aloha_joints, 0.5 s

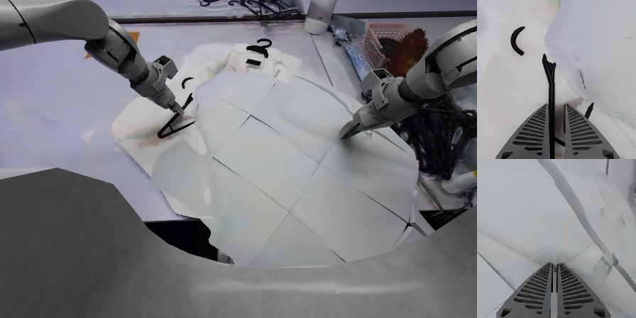R joints 67 -83 -160 -124 119 -45 -36, 279 -319 145, 26 5 -96, 21 -98 0, 7. L joints -10 65 96 -103 -90 56 13, 425 266 105, 33 -11 -94, -53 -84 -9, 27. Base. Head 0 59. Camera -111 26 653, 51 1 -86, 0 -100 -1
[-0.171, 1.137, 1.681, -1.795, -1.566, 0.974, 0.234, 0.23, 1.178, -1.456, -2.793, -2.158, 2.078, -0.782, -0.636, 0.06, 0.000, 0.000, 0.000, 0.000, 1.038]

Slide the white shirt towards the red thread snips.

[-0.178, 1.131, 1.685, -1.762, -1.530, 0.978, 0.186, 0.24, 1.185, -1.452, -2.802, -2.158, 2.078, -0.777, -0.632, 0.06, 0.000, 0.000, 0.000, 0.000, 1.035]
